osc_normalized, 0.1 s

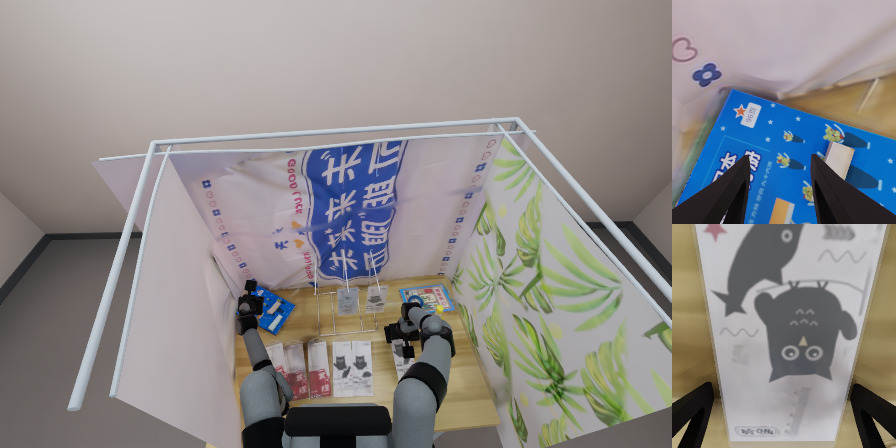R 411 -259 12, -1 0 -100, -6 100 0, 89. L 576 341 106, 76 -15 -64, -19 -98 0, 38. Camera -117 -12 1316, 68 0 -74, -2 -100 -3

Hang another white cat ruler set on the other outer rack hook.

[0.000, 0.000, 0.000, 0.000, 0.000, 0.000, -1.00, 0.000, 0.000, 0.000, 0.000, 0.000, 0.000, 0.14]
